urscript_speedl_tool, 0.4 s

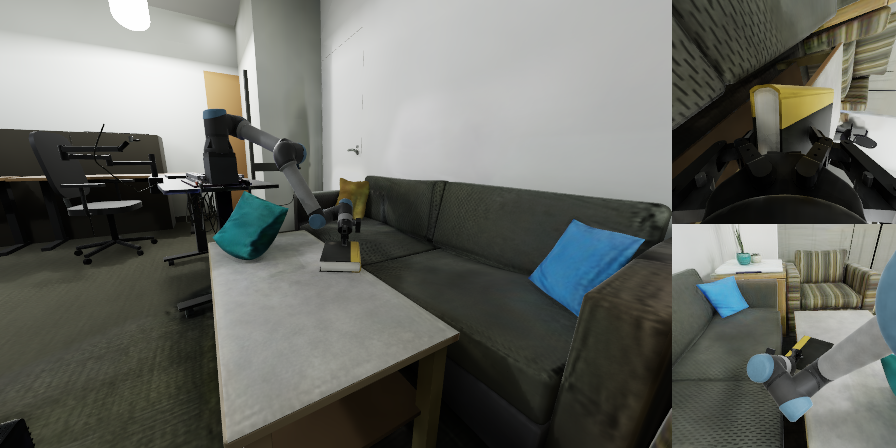R 39 398 1099, -5 62 -79, -4 -79 -62, 77. Camera 422, 0 24 97, 100 0 0

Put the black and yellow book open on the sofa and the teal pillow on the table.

speedl(in_tool([-0.001, 0.071, -0.043, 0.00, 0.00, 0.00]), a=5)
rq_move(150)
